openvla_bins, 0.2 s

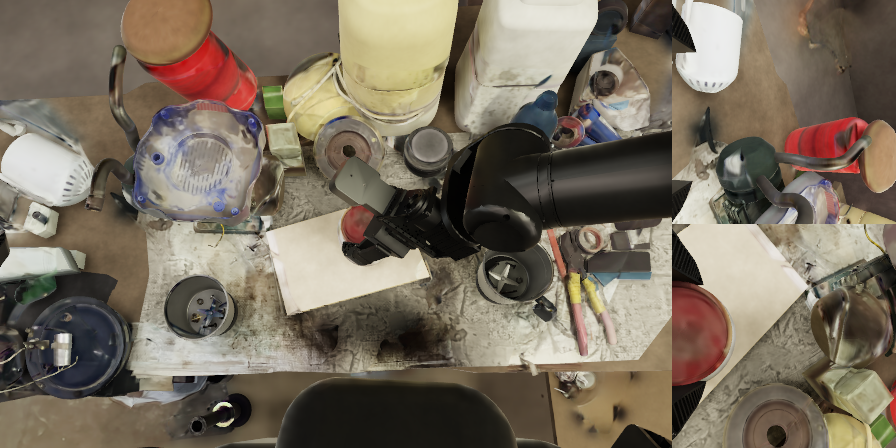R 40 3 794, -37 3 93, 49 -84 22, 75. L -503 -6 716, 41 -53 74, 89 42 -19, 94. Camera 868, -7 -29 -95

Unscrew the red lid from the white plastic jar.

128 128 128 128 128 128 90 128 128 128 128 128 128 255
